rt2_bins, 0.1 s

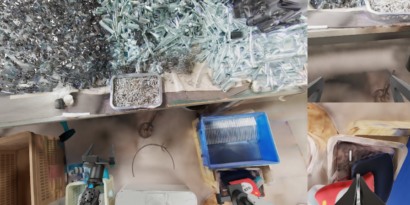R 223 -404 -198, 2 -2 -100, 98 18 1, 4. L 442 254 8, 93 1 -36, 1 -100 -1, 89. Camera 432 4 792, 28 2 -96, 2 -100 -1

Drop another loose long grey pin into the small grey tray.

0 126 125 114 128 128 123 255 128 128 128 128 128 128 3
